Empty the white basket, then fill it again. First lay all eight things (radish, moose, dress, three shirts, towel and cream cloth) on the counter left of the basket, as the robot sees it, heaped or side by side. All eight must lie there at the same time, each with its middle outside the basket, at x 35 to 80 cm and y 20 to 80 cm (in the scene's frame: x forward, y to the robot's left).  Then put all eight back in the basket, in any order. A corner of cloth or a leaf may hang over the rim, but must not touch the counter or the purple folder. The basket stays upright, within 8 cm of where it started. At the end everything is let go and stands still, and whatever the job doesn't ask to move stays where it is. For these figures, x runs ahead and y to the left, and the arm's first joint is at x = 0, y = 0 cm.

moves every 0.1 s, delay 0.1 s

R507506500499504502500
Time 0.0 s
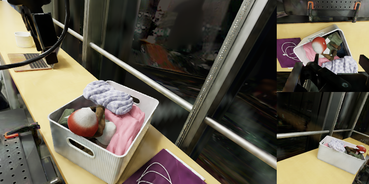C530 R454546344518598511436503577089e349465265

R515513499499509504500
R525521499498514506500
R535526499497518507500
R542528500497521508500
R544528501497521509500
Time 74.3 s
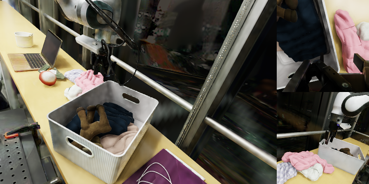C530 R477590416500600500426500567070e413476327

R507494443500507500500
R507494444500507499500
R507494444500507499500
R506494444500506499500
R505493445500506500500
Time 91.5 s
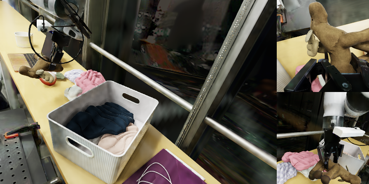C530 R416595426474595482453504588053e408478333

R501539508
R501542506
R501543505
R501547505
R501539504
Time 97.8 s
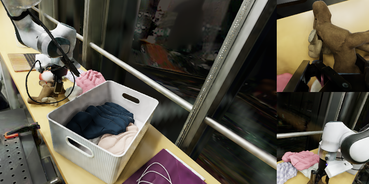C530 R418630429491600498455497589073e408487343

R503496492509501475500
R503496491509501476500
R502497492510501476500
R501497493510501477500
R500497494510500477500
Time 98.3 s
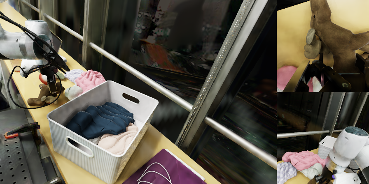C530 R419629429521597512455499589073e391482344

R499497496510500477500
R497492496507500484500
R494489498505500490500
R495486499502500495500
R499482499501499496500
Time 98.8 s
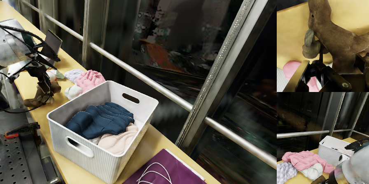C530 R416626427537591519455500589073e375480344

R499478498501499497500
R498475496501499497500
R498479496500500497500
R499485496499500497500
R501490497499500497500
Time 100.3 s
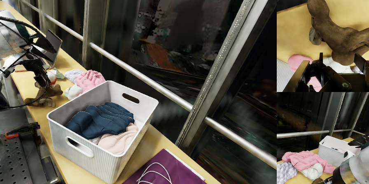C530 R415619426539590520455500589073e375475339

R500501502
R500501502
R500502502
R500502501
R500502501
R500502501
R507494497499498501500
R515485494498496502500
R528469487496492504500
R537454481494489506500
R542443475493487508500
R542437470493486509500
R541438466493484510500
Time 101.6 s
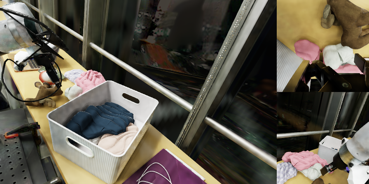C530 R431606423534593517446504584073e384470331

R539442464493484510500
R535457465494485509487
R533471468494486508487
R531482471495487507490
R519491479496490506500
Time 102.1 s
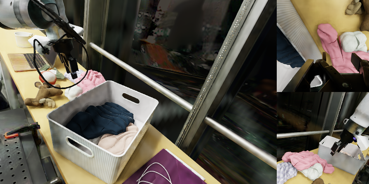C530 R448590412523596514433505574060e391463316

R521496482497491505500
R526497484497490506500
R533498482497490506500
R527498487498492505500
R531499488498492505500
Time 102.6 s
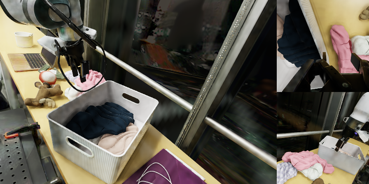C530 R460588403516598510425505566061e394463314

R532502488497491505500
R538503487497491506500
R530503492498493505500
R533503491498493505500
R535503490497491505500
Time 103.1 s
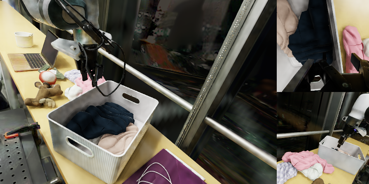C530 R471588398511599507420505560061e398464315

R540502488497490506500
R532502492498493505500
R532496493499493505500
R529492494499493505500
R527489494499492505500
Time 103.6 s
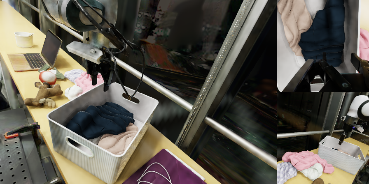C530 R482587392506600503415504552061e402466316

R526489495499493504500
R522492497500494504500
R523490496500494504500
R526487494499493505500
R521490497500495504500
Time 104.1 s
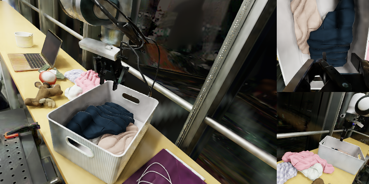C530 R490582388503600499411503546061e405467317

R515494500501496503500
R508500504502498503500
R503503505502498503500
R502504505502498502500
R502503505502498502500
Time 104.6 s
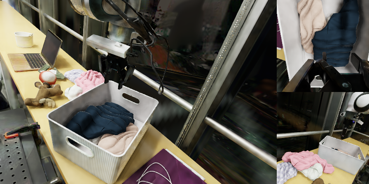C530 R493580387501600498410502544061e407468317

R503502503
R503501502
R502500500
hold
hold
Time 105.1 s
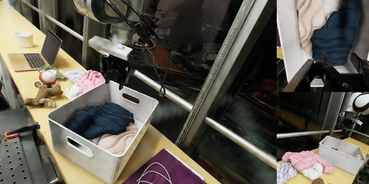C530 R494580388500600500410500543061e408469318

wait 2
R499510504500501500500
R499521508
R498535512500502500500
R499545517501503499500
R500548519501503498500
R501550517501503498500
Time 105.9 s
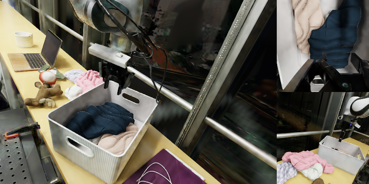C530 R493591390498600500410499544061e411472322

R501550514501503498500
R501549512501503498500
R502549510501503498500
R502549508501503498500
R502546507501503498500
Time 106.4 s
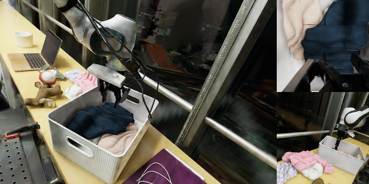C530 R493609392499600499410499544061e416480329

R502541507501502498500
R503536507502502498500
R503529507502502499500
R503524507502502499500
R503520507502502499500
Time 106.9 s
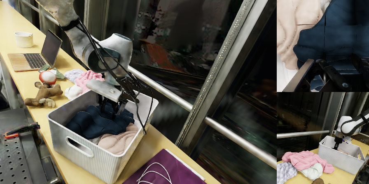C530 R493623392499600498411500545061e420486334

R502519507502502498500
R502514507502502498500
R501509506502502498500
R501504506502502499460
R501501506502502499460
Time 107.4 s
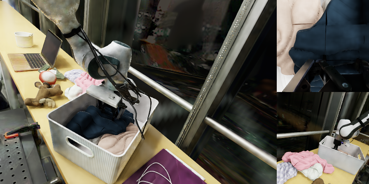C530 R493628393499600498411500545058e421489335

R501500506502502499460
R500500505502502499460
R500501504502501499462
R499501502501501499471
R499501501501501499479
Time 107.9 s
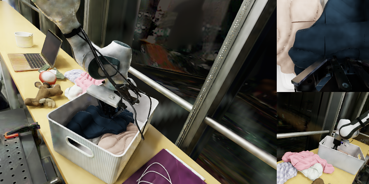C530 R494628394499600500411500546020e422489335

R499501501501500499481
R499500502501500499486
R498500501500500499490
R498499500500500500490
R498499500500499500490
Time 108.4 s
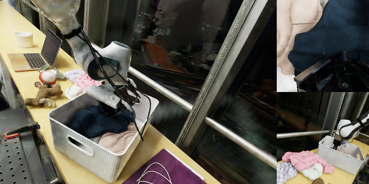C530 R494628394500600501412500547011e422489335

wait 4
R499489499
R499480499
R499461499
R499443497
R498426496
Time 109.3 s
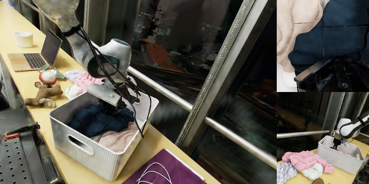C530 R494623396501600502411500546010e420486333

R497415493
R495411490497501501490
R496412488497501501490
R497414487497502501490
R498417488497502501490
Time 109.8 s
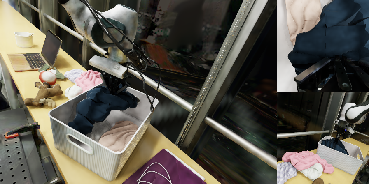C530 R493592397501600503411499545010e413475324

R500418489497502501491
R502418490497501500491
R503419490497501500491
R503419490497501500491
R504430491496502501491
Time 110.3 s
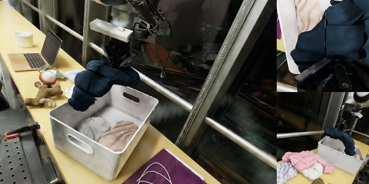C530 R493562396501600503411499545010e406467316

R504441492496502501491
R505463492496502501491
R506481493497502501491
R505493492497501501491
R505498492497501501491
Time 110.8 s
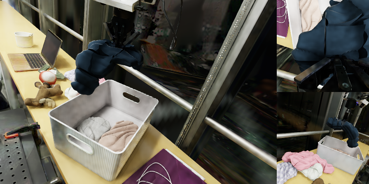C530 R492548396501600503411499545010e404466313

R505498492497501501491
R505498492497501501491
R505497495497501500491
R504498498
R502499501
